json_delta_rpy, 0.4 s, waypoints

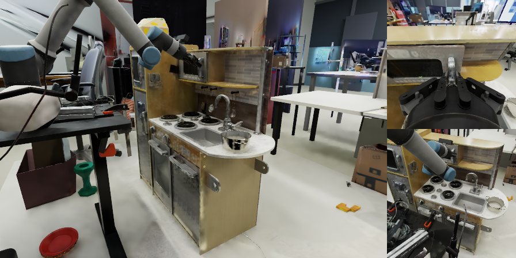R 786 -14 407, 86 2 -51, 2 -100 0, 17. Camera 150 -1117 437, 46 84 -30, 87 -48 0

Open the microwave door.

{"arm": {"position": {"x": -16.3, "y": 1.7, "z": 1.0}, "rotation": {"roll": 0.0, "pitch": -0.1, "yaw": -3.3}, "grip": 0.00}}
